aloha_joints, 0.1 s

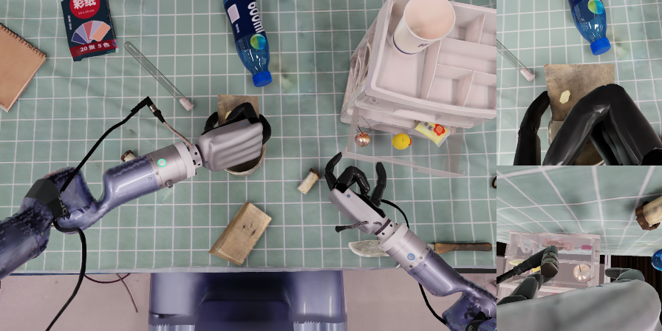R joints 29 -94 -3 -55 -110 71 -82, 440 -225 85, 86 -24 -45, 23 97 -7, 66, tips -1 85 132, -11 139 147, -13 78 80, -33 85 79, -50 86 72. L joints -73 -88 -5 -60 110 41 37, 510 12 134, 52 1 -86, -2 -100 -2, 73, tips 19 82 134, 34 142 146, 29 86 80, 43 86 70, 61 88 61. Camera 347 -27 801, 11 2 -99, 3 -100 -2
[-1.268, -1.531, -0.094, -1.049, 1.915, 0.722, 0.643, 0.71, 0.019, 0.082, 0.134, 0.034, 0.142, 0.146, 0.029, 0.086, 0.080, 0.043, 0.086, 0.070, 0.061, 0.088, 0.061, 0.506, -1.643, -0.056, -0.955, -1.911, 1.237, -1.438, 0.63, -0.001, 0.085, 0.132, -0.011, 0.139, 0.147, -0.013, 0.078, 0.080, -0.033, 0.085, 0.079, -0.050, 0.086, 0.072]

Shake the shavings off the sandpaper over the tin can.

[-1.119, -1.613, -0.208, -1.121, 1.861, 0.732, 1.041, 0.62, 0.019, 0.081, 0.134, 0.034, 0.143, 0.146, 0.029, 0.086, 0.080, 0.043, 0.086, 0.070, 0.061, 0.088, 0.061, 0.506, -1.643, -0.056, -0.955, -1.911, 1.237, -1.438, 0.19, -0.001, 0.085, 0.132, -0.011, 0.139, 0.147, -0.013, 0.078, 0.080, -0.033, 0.085, 0.079, -0.050, 0.086, 0.072]
